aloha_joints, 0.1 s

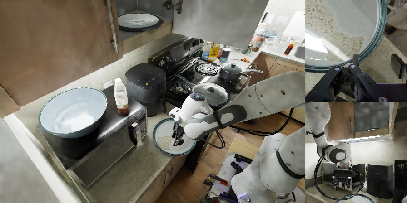R joints 7 -11 -1 -156 20 153 -50, 430 59 120, 14 18 -97, -64 77 5, 54. Camera 235 532 930, 43 -57 -70, -80 -60 0
[0.114, -0.195, -0.017, -2.720, 0.353, 2.665, -0.875, 0.62]

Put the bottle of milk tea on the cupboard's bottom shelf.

[0.204, -0.229, -0.182, -2.612, 0.718, 2.593, -1.249, 0.87]
